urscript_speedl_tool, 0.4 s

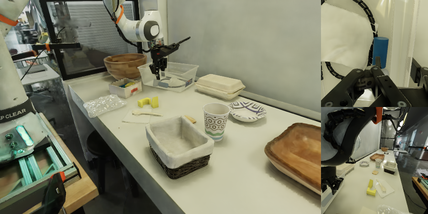R -17 328 1043, 7 99 10, -60 12 -79, 45. Camera 407, -2 45 89, 100 5 0

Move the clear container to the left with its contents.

speedl(in_tool([-0.001, 0.000, -0.084, 0.01, 0.00, 0.00]), a=5)
rq_move(95)
